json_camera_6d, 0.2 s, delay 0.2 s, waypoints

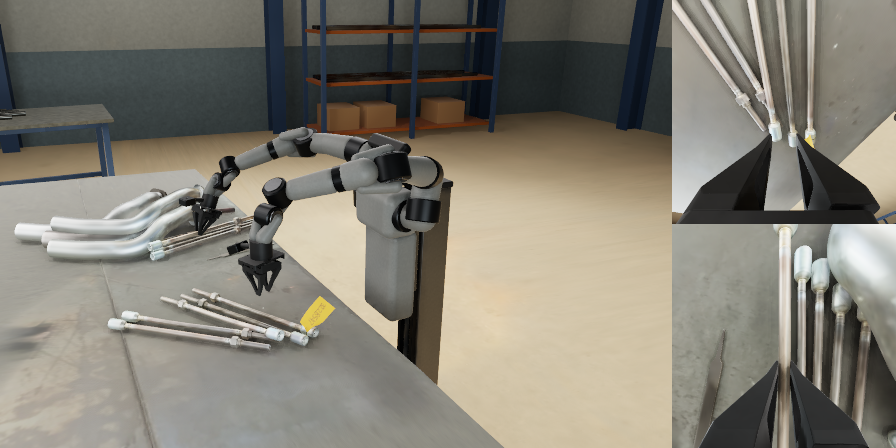R -476 26 2061, -30 95 0, -73 -23 64, 13. L -184 164 1491, 0 94 35, 65 -26 71, 29. Base. Camera 795, 0 -94 -34
{"right": {"position": [-0.476, 0.026, 2.061], "rotation": [-0.612, -0.195, -0.766, -0.730, -0.232, 0.643], "gripper": 0.013}, "left": {"position": [-0.184, 0.164, 1.491], "rotation": [-0.761, -0.224, 0.609, 0.649, -0.262, 0.715], "gripper": 0.029}, "base": [0.000, 0.000, 0.000]}

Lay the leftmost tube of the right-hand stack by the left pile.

{"right": {"position": [-0.471, 0.028, 2.060], "rotation": [-0.609, -0.199, -0.768, -0.732, -0.232, 0.640], "gripper": 0.000}, "left": {"position": [-0.184, 0.164, 1.491], "rotation": [-0.760, -0.224, 0.609, 0.649, -0.264, 0.713], "gripper": 0.030}, "base": [0.000, 0.000, 0.000]}
